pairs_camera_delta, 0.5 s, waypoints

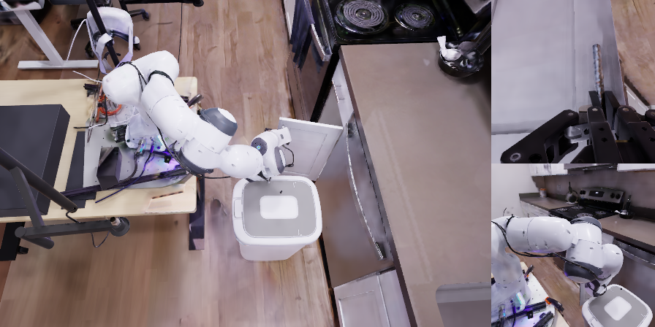R 171 -142 1501, 36 -23 91, -86 -46 22, 11. Camera 989, 2 -45 -89

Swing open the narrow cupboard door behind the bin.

position x=+0 y=+0 z=-2 rotation rx=+0.0 ry=-0.4 rz=+0.0 grip=+33
